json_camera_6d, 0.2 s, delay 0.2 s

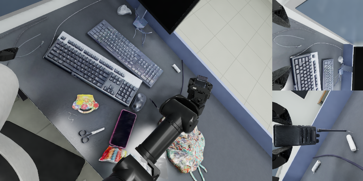R 323 -47 910, 37 -47 80, -92 -31 24, 51. L -460 -182 658, 22 -39 89, 79 61 8, 92. Camera 848, 35 -33 -88
{"right": {"position": [0.323, -0.047, 0.910], "rotation": [-0.137, 0.825, 0.549, -0.918, -0.314, 0.242], "gripper": 0.051}, "left": {"position": [-0.460, -0.182, 0.658], "rotation": [0.578, -0.687, -0.441, 0.787, 0.613, 0.077], "gripper": 0.092}}

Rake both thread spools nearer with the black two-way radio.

{"right": {"position": [0.313, -0.043, 0.917], "rotation": [-0.142, 0.825, 0.547, -0.919, -0.315, 0.236], "gripper": 0.010}, "left": {"position": [-0.460, -0.182, 0.658], "rotation": [0.578, -0.687, -0.441, 0.787, 0.613, 0.077], "gripper": 0.092}}
